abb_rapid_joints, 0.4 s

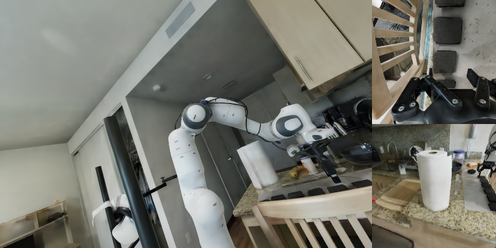R joints -9 4 -8 -124 1 129 35, 528 -150 49, 1 0 -100, 80 60 1, 75. Camera -203 -599 346, 41 89 22, 87 -31 -38
MoveAbsJ [-8.5,3.7,-7.6,-124.5,0.8,129.1,35.0], vmax, fine, tool0;
g_MoveTo 74.6;

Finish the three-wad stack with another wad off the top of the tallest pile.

MoveAbsJ [-8.5,-1.8,-7.6,-119.4,0.2,117.8,35.5], vmax, fine, tool0;
g_MoveTo 73.5;
